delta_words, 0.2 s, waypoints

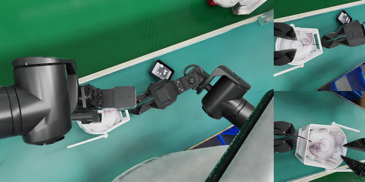R 247 808 99, -56 78 -29, -46 0 89, 1. L 130 720 84, 42 91 2, 5 0 -100, 22. Camera 849, 32 93 19, 95 -32 0

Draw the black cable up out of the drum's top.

R left 21 up 1 near 2 tipnear 5 cw 1 tipleft 10 close 1 L right 43 down 29 away 6 cw 2 tipleft 3 close 2
